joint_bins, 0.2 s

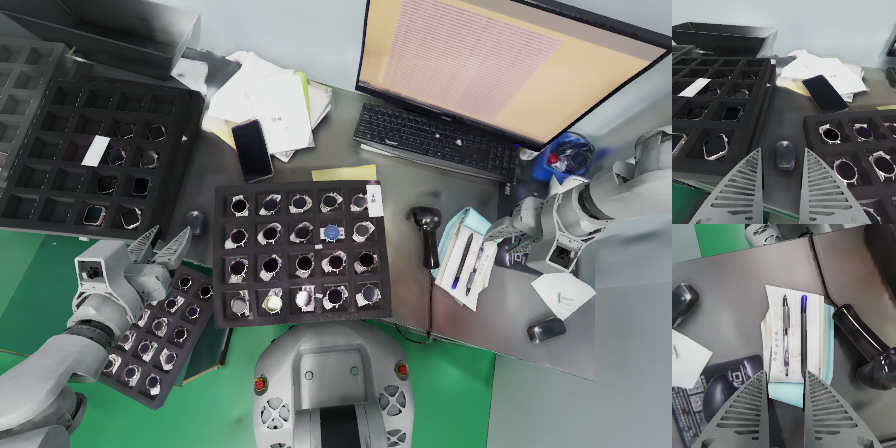R joints 74 -58 -153 -90 -5 35 50, 472 -377 96, 0 -1 -100, 52 86 -1, 47. L joints 62 16 -17 -138 -10 77 -18, 540 324 104, 76 -8 -64, -11 -99 0, 52. Base. Head -16 52. Camera 354 28 705, 29 -7 -95, -8 -100 5

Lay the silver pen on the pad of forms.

128 128 128 128 128 128 128 106 128 128 128 128 128 128 128 115 128 128 128 128 128
